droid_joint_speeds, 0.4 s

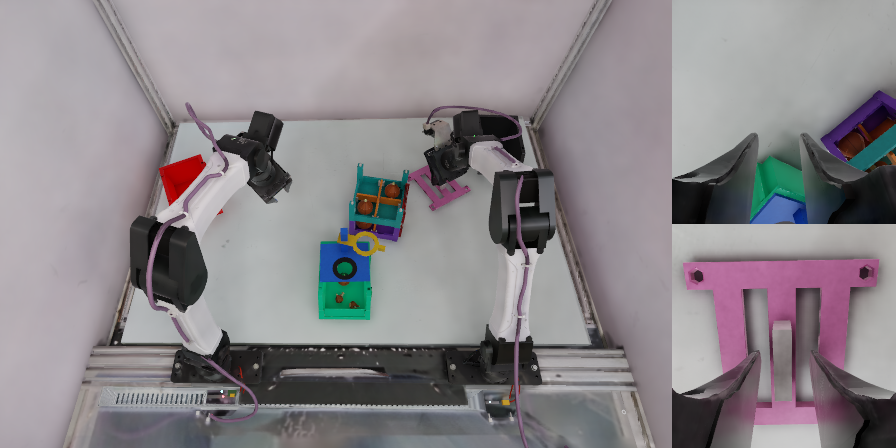R joints 4 129 97 -29 -14 -23, 514 -247 31, 46 26 -85, 50 -86 1, 36. L joints -18 101 87 -54 -10 -59, 378 178 161, 42 4 -91, 62 -74 25, 29. Camera -174 13 968, 50 3 -87, 1 -100 -3

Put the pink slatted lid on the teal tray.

[0.00, 0.00, 0.00, 0.00, 0.00, 0.00, 1.00, -0.01, -0.01, 0.00, 0.01, -0.01, 0.01, 0.64]
